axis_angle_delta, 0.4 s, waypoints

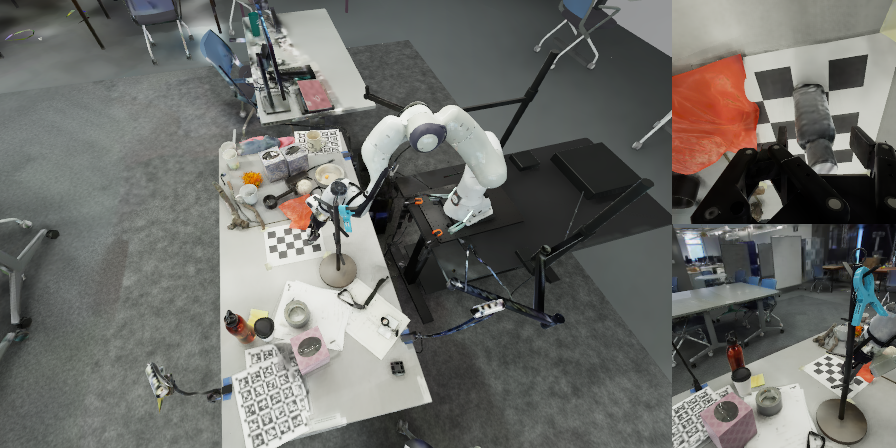R 716 -89 72, 38 -9 -92, 23 97 0, 63. Camera 811 676 1298, -15 -53 -83, -96 28 0

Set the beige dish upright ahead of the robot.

position: -5.3 -2.5 6.4; rotation: -0.85 0.53 -0.10 6.7
